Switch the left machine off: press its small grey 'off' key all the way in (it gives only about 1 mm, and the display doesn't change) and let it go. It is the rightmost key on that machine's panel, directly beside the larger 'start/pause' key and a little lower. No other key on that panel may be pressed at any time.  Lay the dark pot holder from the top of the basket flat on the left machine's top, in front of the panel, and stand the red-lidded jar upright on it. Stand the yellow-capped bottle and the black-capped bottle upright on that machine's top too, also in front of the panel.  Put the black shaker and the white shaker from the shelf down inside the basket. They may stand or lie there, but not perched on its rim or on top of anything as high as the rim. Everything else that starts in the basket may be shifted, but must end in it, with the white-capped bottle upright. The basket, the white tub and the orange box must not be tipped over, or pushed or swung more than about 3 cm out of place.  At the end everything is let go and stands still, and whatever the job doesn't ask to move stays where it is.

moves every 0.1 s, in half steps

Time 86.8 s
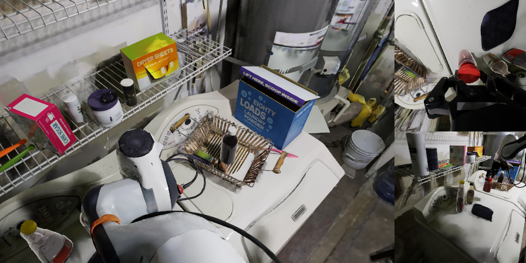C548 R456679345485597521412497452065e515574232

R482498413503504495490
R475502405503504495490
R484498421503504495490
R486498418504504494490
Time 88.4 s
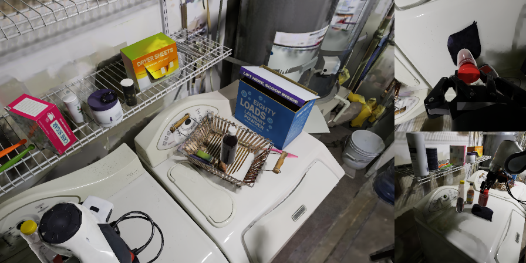C548 R429688307486597518412496452065e515574220

R513506468507506496490
R518510477507506496490
R521516480507504496490
R519518481504504494490
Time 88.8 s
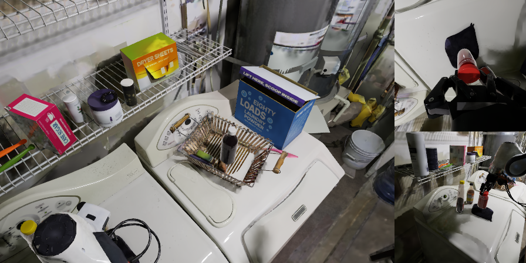C548 R428690304486597519412497453065e514574220

R518518484504504494490
R516516484504504494490
R515516487505504496490
R515516487505504496490
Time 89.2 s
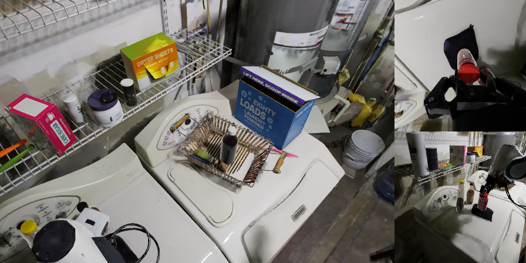C548 R428693302486597519412497453065e513574221

R515512489505504496490
R518506492504504494490
R519502494504504494490
R522498495505504496490
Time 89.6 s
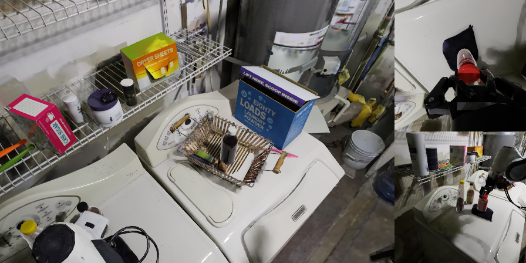C548 R427695301486597519412497453065e513574222

R520498497505504496490
R522496497505504496490
R520496496505502496490
R518494496
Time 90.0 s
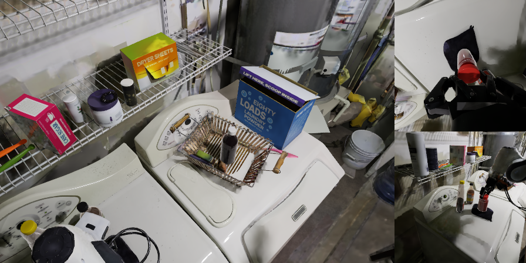C548 R428695301488597520411498453065e513574221

R514492497
R511492501
R507494502
hold
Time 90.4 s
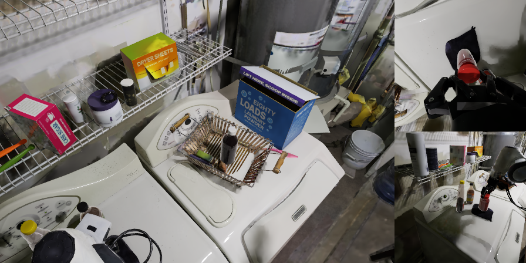C548 R430694301488597522411499454065e514574219

hold
hold
R498502501
R497502499
R497502499
R497502499
R498502501
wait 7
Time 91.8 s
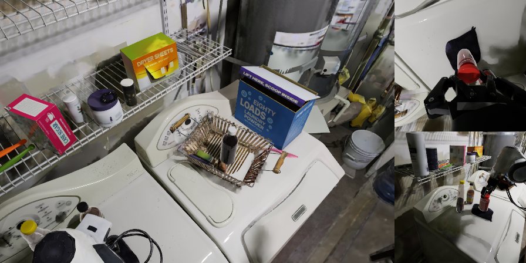C548 R430694301488597521411500454065e514574219

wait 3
R496510501
R497522503
R497528503
R495528504
R493522504
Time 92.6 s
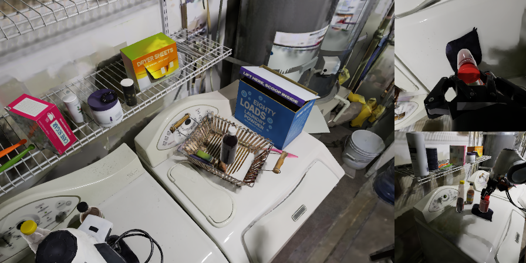C548 R430698301489597520412500453065e513574221

R492518503
R492510501
R492506501
R494502500503504503523
